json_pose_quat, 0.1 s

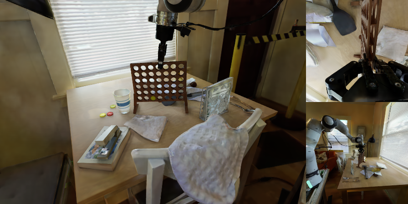R 671 193 233, 13 9 -99, -61 79 -1, 15. Camera 167 734 441, 64 -61 -47, -71 -70 -6
{"arm": {"position": [0.671, 0.193, 0.233], "rotation": [0.077, -0.324, 0.943, 0.020], "gripper": 0.015}}

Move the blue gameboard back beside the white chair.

{"arm": {"position": [0.676, 0.195, 0.232], "rotation": [0.080, -0.327, 0.941, 0.029], "gripper": 0.045}}
